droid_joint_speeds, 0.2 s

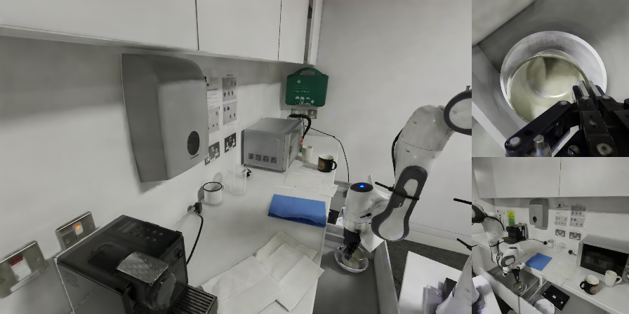R joints -18 10 3 -161 -30 171 30, 351 -75 -125, 0 -8 -100, 25 96 -8, 5. Camera 223 785 601, 61 -71 -36, -76 -65 -1

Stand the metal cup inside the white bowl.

[0.01, 0.00, 0.01, 0.00, 0.03, -0.01, -0.01, 0.64]
